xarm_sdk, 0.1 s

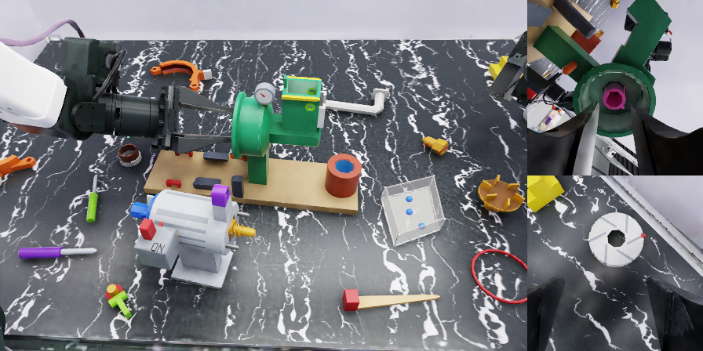R 458 -435 60, 60 -57 -55, -68 -73 2, 91. L 323 84 114, 27 -90 -33, 70 -6 71, 35. Camera -104 -8 483, 67 5 -74, 6 -100 -2
right.set_servo_cartesian([458.4, -435.4, 60.4, 178.4, -56.5, -41.5])
right.set_gripper_position(850)
left.set_servo_cartesian([322.8, 83.7, 113.7, 115.0, 37.9, 32.5])
left.set_gripper_position(330)

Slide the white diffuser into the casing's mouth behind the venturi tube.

right.set_servo_cartesian([466.3, -453.8, 52.4, 179.5, -58.9, -47.9])
left.set_servo_cartesian([323.0, 83.7, 113.9, 114.9, 37.9, 32.5])
left.set_gripper_position(327)
